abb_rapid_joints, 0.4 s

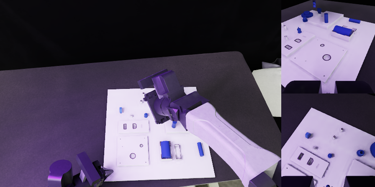R joints 22 97 78 -34 -1 -1, 384 -86 130, 55 26 -79, 41 -91 -1, 9. L joints -12 82 11 40 44 24, 248 89 16, 46 -81 -38, -87 -49 -2, 0. Camera 14 7 814, 57 -6 -82, -11 -99 0
T_ROB_R: MoveAbsJ [22.4,96.9,78.2,-33.6,-1.3,-0.7], vmax, fine, tool0;
T_ROB_R: g_MoveTo 9.4;
T_ROB_L: MoveAbsJ [-12.5,81.6,10.7,39.6,43.6,23.6], vmax, fine, tool0;
T_ROB_L: g_MoveTo 0.0;

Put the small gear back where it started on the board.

T_ROB_R: MoveAbsJ [8.0,111.7,96.0,-46.7,-0.2,-0.1], vmax, fine, tool0;
T_ROB_R: g_MoveTo 0.0;
T_ROB_L: MoveAbsJ [-12.5,81.7,10.5,37.8,43.0,23.7], vmax, fine, tool0;
